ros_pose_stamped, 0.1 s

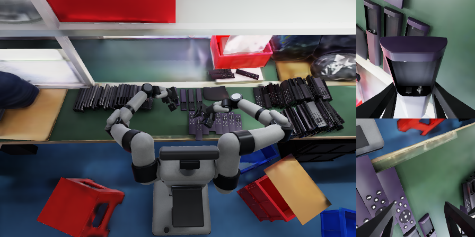R 342 -97 143, -12 65 -75, 33 74 59, 57. L 520 31 96, 22 -46 -86, -21 84 -51, 41. Camera -184 47 1194, 45 -3 -89, -4 -100 1
right_pose: {position: {x: 0.3420, y: -0.0967, z: 0.1433}, orientation: {x: -0.135, y: -0.926, z: -0.333, w: 0.113}}
right_gripper: {position: 0.0574}
left_pose: {position: {x: 0.5198, y: 0.0311, z: 0.0959}, orientation: {x: -0.132, y: 0.955, z: -0.254, w: 0.079}}
left_gripper: {position: 0.0411}

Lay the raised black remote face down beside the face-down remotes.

right_pose: {position: {x: 0.3362, y: -0.1046, z: 0.1253}, orientation: {x: -0.116, y: -0.952, z: -0.267, w: 0.091}}
right_gripper: {position: 0.0578}
left_pose: {position: {x: 0.5304, y: 0.0267, z: 0.0776}, orientation: {x: -0.089, y: 0.973, z: -0.185, w: 0.107}}
left_gripper: {position: 0.0303}
